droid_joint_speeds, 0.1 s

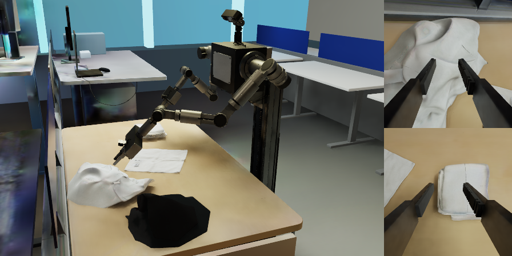R joints 87 -72 -75 -135 21 93 2, 417 -391 176, 65 -3 -76, -1 -100 3, 43. L joints -132 -97 121 -55 -15 52 -19, 796 170 144, 60 -32 -74, -25 -95 20, 33. Torso joints 648. Base. Head 0 50. Camera 1023 1719 862, -34 -87 -34, -93 37 0

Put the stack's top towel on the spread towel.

[1.05, -0.23, -0.45, 0.71, -0.54, 0.95, -0.03, 0.63, 0.21, 0.24, 0.00, -1.07, 0.01, 0.76, -0.15, 0.64, 0.000, 0.000, 0.000, 0.00, 0.00, 0.00]
